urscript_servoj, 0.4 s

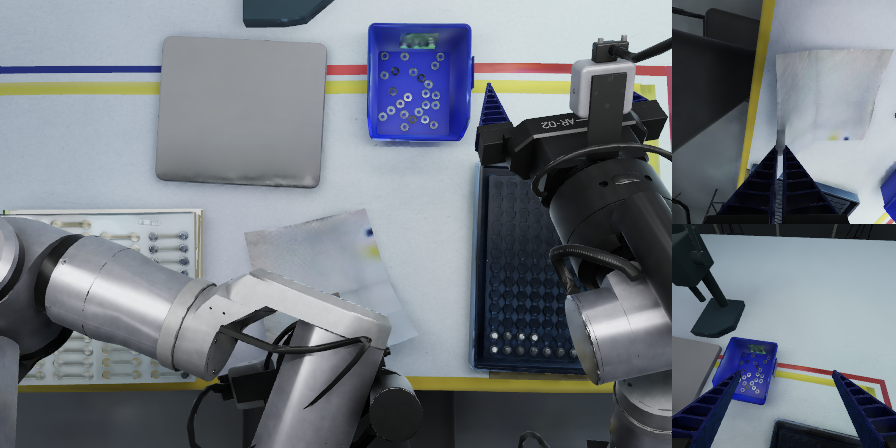R joints -10 -20 0 -137 -17 84 -80, 440 -218 227, 80 12 -59, 14 -99 -1, 103. L joints -70 26 -72 -123 69 94 -125, 157 -17 134, -11 0 -99, 96 25 -10, 8. Camera 288 -23 848, 2 2 -100, 0 -100 -2
servoj([-0.1823, -0.3430, -0.0037, -2.3945, -0.2987, 1.4587, -1.3883]) # right
rq_move(0) # right
servoj([-1.2180, 0.4467, -1.2534, -2.1501, 1.2081, 1.6465, -2.1827]) # left
rq_move(235) # left

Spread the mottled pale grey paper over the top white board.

servoj([-0.1820, -0.3662, 0.0081, -2.3945, -0.3031, 1.4524, -1.3694]) # right
servoj([-1.3557, 0.5355, -1.1820, -2.1419, 1.3808, 1.6239, -2.1394]) # left
rq_move(255) # left
